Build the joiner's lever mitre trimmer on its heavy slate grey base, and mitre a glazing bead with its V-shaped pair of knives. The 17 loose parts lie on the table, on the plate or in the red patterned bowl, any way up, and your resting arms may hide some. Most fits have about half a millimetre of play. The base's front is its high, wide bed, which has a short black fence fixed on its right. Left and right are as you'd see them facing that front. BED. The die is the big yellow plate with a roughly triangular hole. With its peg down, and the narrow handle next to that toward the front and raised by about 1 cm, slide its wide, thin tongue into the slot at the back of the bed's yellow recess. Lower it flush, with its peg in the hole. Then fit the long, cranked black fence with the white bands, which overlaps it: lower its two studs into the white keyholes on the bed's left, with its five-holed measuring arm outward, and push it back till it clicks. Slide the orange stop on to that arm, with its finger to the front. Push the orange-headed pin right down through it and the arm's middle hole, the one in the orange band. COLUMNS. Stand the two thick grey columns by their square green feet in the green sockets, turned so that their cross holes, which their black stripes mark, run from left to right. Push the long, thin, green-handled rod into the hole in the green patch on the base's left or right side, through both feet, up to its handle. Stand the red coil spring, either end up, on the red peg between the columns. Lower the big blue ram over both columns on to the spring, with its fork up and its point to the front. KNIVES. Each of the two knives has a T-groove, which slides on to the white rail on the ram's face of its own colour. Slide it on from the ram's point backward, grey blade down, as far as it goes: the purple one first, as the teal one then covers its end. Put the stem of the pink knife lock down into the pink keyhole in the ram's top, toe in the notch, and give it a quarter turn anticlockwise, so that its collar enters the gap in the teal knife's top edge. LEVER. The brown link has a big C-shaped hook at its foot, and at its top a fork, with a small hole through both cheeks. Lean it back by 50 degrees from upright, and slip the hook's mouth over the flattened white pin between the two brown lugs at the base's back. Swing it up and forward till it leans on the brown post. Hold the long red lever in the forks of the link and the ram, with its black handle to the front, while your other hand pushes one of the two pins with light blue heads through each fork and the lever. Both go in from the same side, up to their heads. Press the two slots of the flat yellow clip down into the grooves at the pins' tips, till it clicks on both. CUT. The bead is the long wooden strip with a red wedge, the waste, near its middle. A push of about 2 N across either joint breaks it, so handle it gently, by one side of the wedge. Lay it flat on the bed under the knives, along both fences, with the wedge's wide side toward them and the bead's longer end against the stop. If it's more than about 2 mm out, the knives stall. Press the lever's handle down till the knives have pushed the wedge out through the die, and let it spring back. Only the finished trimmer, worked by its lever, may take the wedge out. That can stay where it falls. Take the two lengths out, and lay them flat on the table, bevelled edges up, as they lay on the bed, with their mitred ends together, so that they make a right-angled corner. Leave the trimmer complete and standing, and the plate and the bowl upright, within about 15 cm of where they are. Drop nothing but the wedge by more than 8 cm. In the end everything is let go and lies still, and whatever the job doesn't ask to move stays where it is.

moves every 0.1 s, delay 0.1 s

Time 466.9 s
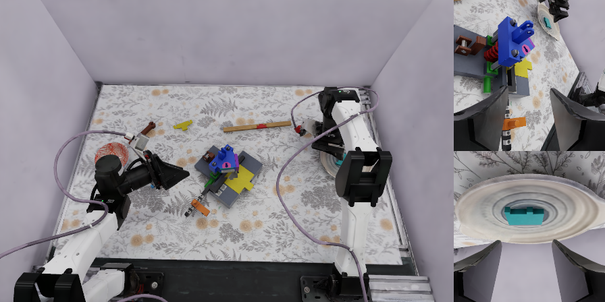C563 R600712359526596488542500591060 L469680329583517553548429449051

R499498501
R500498502
R500498503
R500498503
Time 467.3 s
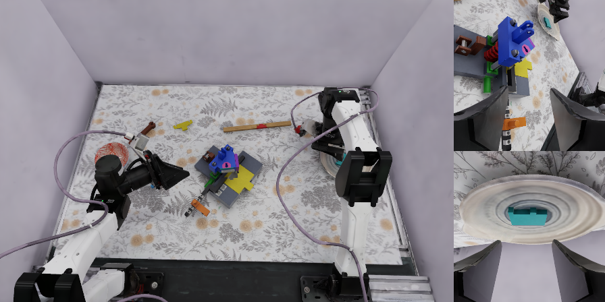C563 R600712358525596487542501591060 L469680329583517554548429449051

R500498503
R500498503
R500498503
R500498503
R501499502
R501499502
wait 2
R500504500501500500506
R501509500501500500506
